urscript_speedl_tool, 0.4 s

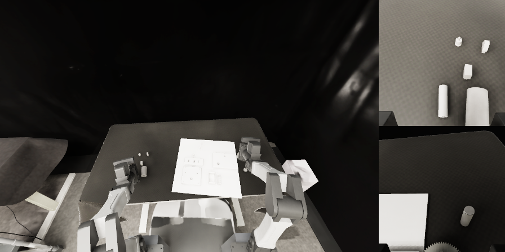R 319 812 530, 8 56 82, 99 1 -11, 30. L -331 815 387, -22 64 73, 96 0 29, 33. Camera 865, -1 72 70, 100 2 0

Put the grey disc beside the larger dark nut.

speedl(in_tool([-0.054, 0.026, 0.010, -0.03, 0.00, 0.02]), a=5) # right
rq_move(255) # right
speedl(in_tool([0.000, 0.000, 0.000, 0.00, 0.00, 0.00]), a=5) # left
rq_move(142) # left
